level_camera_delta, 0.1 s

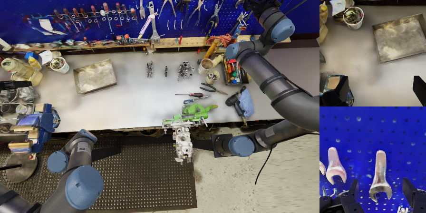R 509 500 744, -8 22 97, 99 -6 10, 64. L -635 561 256, -6 87 48, 99 1 11, 88. Camera 995, 2 96 26, 100 -2 0

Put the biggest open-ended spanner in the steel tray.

R501501505500500500499
